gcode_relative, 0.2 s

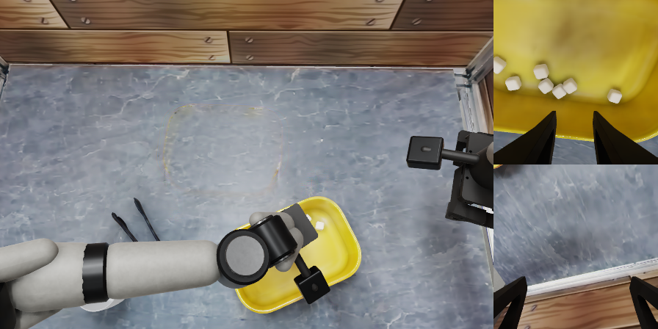R 423 -333 207, -1 0 -100, 96 -27 -1, 89. L 351 -56 94, 7 3 -100, -54 84 -1, 31. Camera 254 -24 777, 33 4 -94, 4 -100 -3

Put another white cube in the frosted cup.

T2 G91 G1 X4.4 Y-17.9 Z-7.0 A0.4 B-0.5 C-0.1 S33.3
